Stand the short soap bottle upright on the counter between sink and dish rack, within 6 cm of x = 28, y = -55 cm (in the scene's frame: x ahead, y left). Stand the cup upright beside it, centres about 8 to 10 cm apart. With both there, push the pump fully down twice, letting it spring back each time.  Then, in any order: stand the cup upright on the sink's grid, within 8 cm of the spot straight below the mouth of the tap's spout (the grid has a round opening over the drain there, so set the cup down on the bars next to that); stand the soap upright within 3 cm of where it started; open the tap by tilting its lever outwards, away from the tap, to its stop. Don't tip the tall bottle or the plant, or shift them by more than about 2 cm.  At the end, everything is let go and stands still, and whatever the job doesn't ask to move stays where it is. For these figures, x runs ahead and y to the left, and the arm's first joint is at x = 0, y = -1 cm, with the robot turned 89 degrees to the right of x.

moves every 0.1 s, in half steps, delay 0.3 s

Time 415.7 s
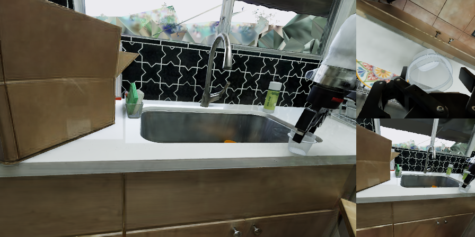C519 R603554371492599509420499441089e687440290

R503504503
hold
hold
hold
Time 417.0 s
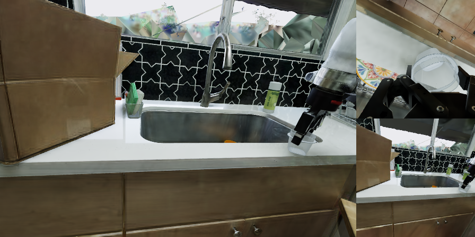C519 R604555373491599511420500440075e686439291

R519440513499510498490
R534414523499516498490
R566418544500522500490
R595434560500526500490
R624460580500528500490
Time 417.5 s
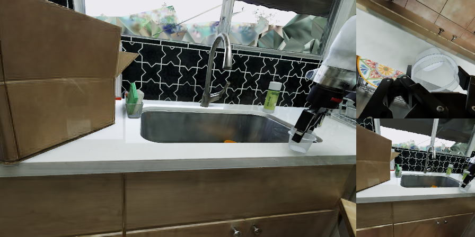C519 R606551376492599511418500442075e687440289

R643478593498526501490
R652488601497526499490
R653492605496526499490
R650494610497526497490
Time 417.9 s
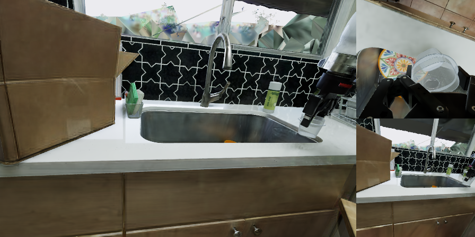C519 R619544385493599513412500453075e689442285

R648496615497526497490
R647498619496526495490
R647500626498526494490
R638500624499524496490
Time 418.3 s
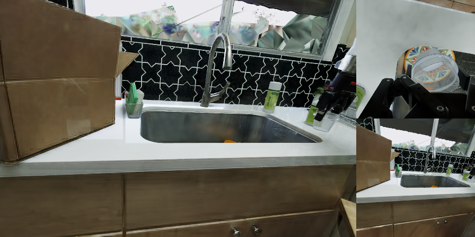C519 R643543400493599514406498466075e688441286

R628500621497524497490
R607506605497520499490
R586512592497518497490
R547534569499512498490
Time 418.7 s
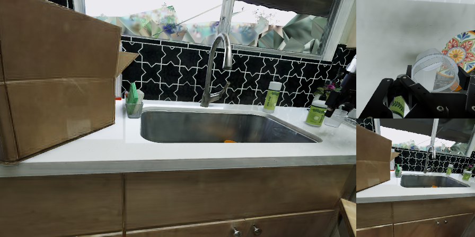C519 R669543418496599514402499480075e682438296

R518552551499506498490
R496554535
R489548525
R485534519
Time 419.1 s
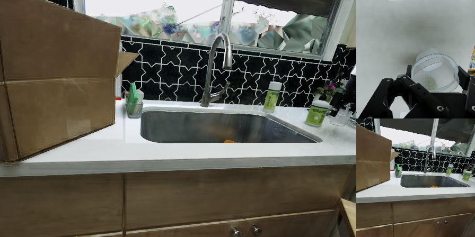C519 R682547427498599514401500488075e675436308

R484524516
R483516512
R482514510
R482508508
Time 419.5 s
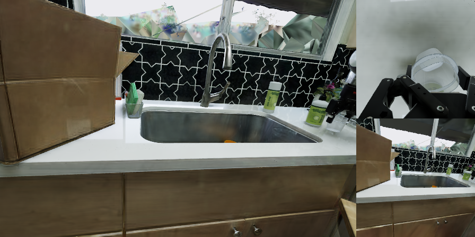C519 R683553429500599513401501488075e670436314

R482504508
R481504506
R481504506
R481504506
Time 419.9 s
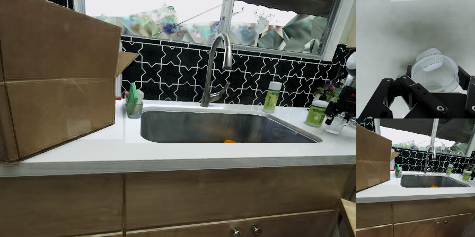C519 R683555429500599513401501488075e669437316

R481504506
R482504504
R488504502
R491504499
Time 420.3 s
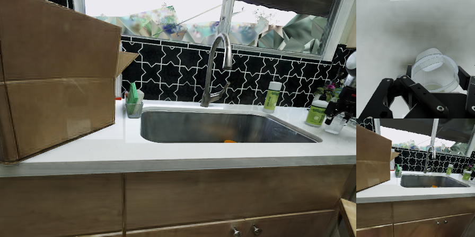C519 R682555430499599513401501488075e669437316

R497502497
R499502496
R499502496
R499502496498500501514
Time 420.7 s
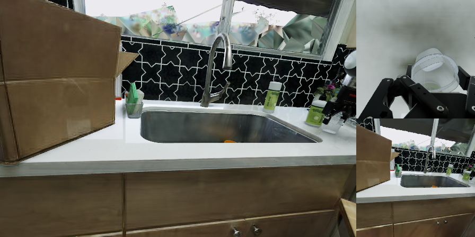C519 R681555430498599514401500488075e668437316

R499504496498500501514
R498486494498500501514
R501468496497500499507
R503432497
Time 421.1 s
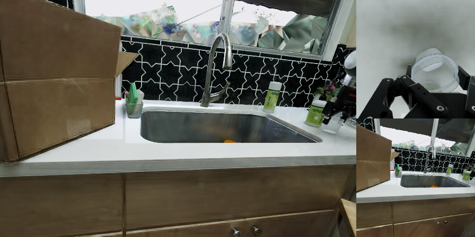C519 R681555430498599514401500488081e668437316

R503400497496500499500
R503354503494502500500
R506322511492504501500
R511296522491504499500
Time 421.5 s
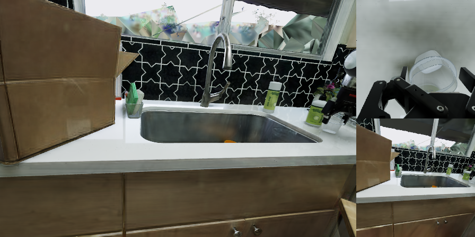C519 R680554429499599512401500487089e669437316

R513284529491504497500
R513312555489506493500
R508344579487506492500
R502400598487506492500
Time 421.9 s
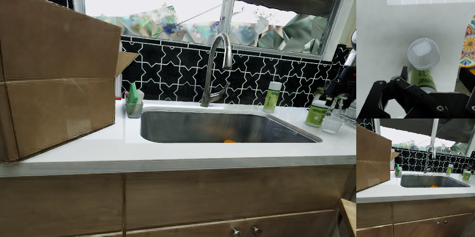C519 R678529432496600507401497485089e672436312

R502446613486502488500
R506478599487502485500
R515494579489500485500
R520494548492502488500
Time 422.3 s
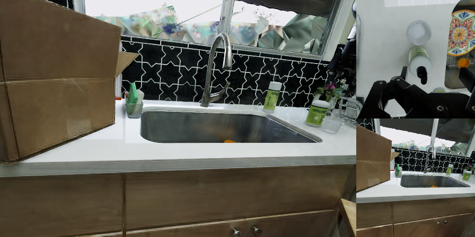C519 R677511440493600505401494488089e667437318

R522486524493502492500
R523478507497502497500
R521474500
R518474496
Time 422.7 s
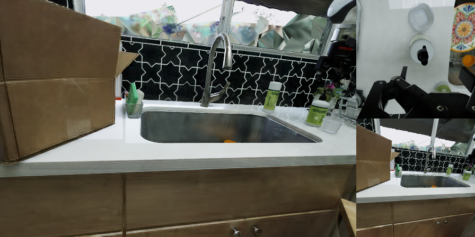C519 R676512452499600501401500487089e655442332

R515478495
R510482497
R504490499
hold
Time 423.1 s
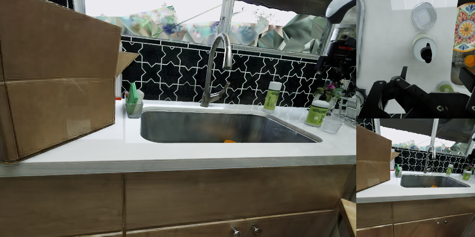C519 R677511452500600500401500488089e654442334

R496502501
R496504501
hold
hold
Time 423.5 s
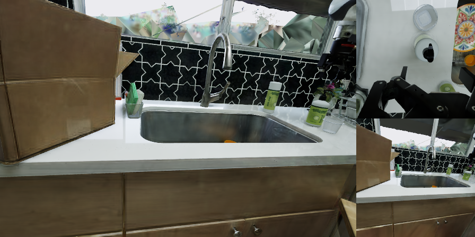C519 R679509452500600500401500488089e654442334

hold
hold
hold
hold
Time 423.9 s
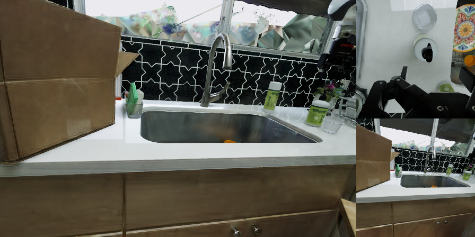C519 R678509452499600500401499488089e654442334

hold
R498506494499500498460
R497510490499500498460
R497516490499500498460
R499520490499500498460
R499522492499500498460
R500524494501500497460
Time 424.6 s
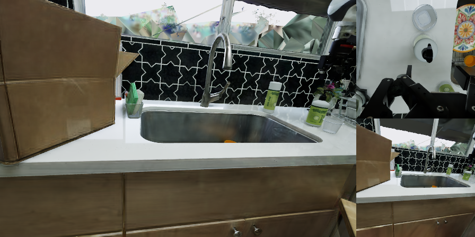C519 R678510452499600499401499488069e654442334

R501524497504500499460
R502524499504500499467
R500524500504500499478
R500522500504500499488
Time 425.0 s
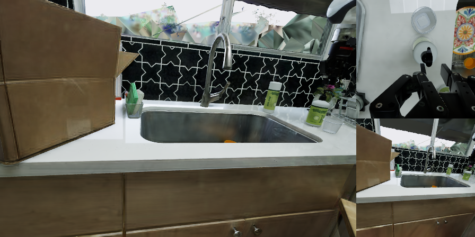C519 R678512451499600498401499488022e654442334

R498524501
R498526501
R498534501
R498542501
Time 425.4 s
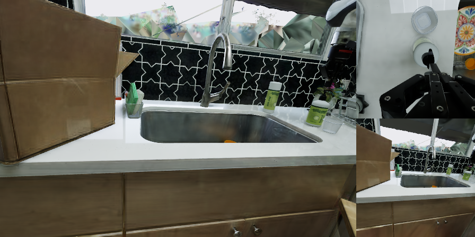C519 R678515451499600498401499488000e654442334

R498544501
R498544501
R499548498
R499550496
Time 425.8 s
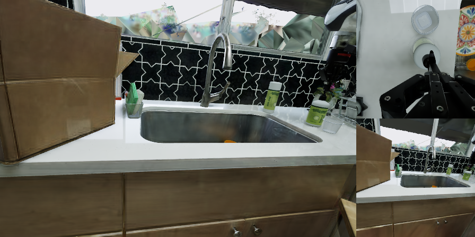C519 R678519451499600498401499488000e654442334

R499550496
R499548496
R498552494
R498558494
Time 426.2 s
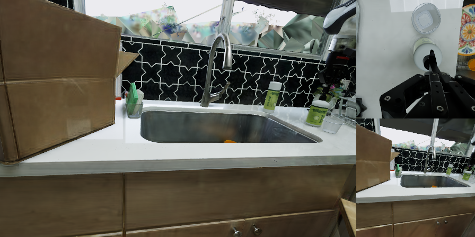C519 R678521451500600499401500488000e654442334

R498558492
R498558492
R497558490
R497558490
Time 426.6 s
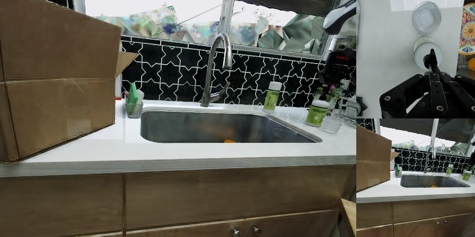C519 R678521452500600500401500488000e654442334

R497558490
R497558490
R497558490
R497558490
R496536487
R495514483
R495490483
R495466483
R495458483
R495456483
R496470482
R500482485
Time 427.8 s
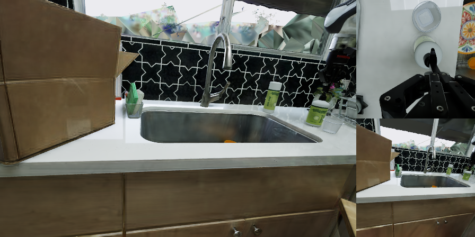C519 R678518452499600501401499488000e655442334

R500494487
R501502489
R501512489
R501522489
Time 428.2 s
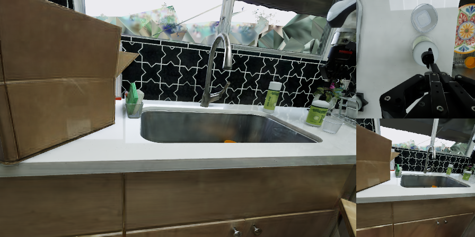C519 R678515451499600500401499487000e655442333

R501534489
R501544491
R501544497
R502544499
R501548497
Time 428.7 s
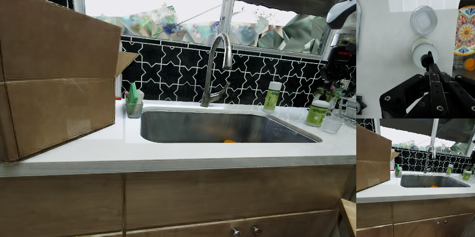C519 R677517450498600499401498487000e655442333

R501552497
R501550497
R501550497
R503554495
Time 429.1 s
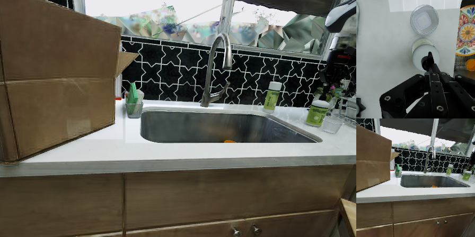C519 R677520450499600499401498487000e655442333

R502558493
R501558491
R501558491
R501558489
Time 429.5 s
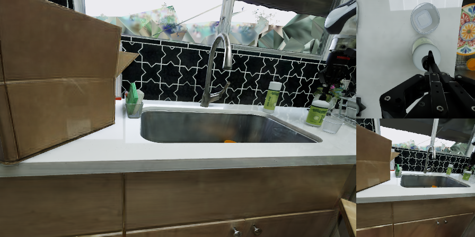C519 R678521451499600500401499487000e655442333

R501558489
R501558489
R501558489
R501558489
R501558489
R501512491497502499540
R502466493497502499540
R502456493499502498540
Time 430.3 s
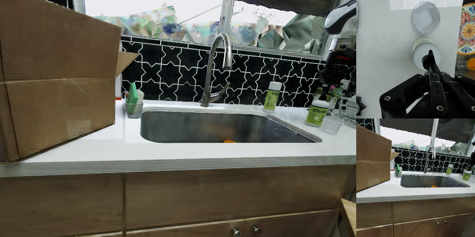C519 R678521451499600501401499487000e655442333

R505452494502502499540
R507470487516500499539
R509486481528498502529
R502500472544496505519
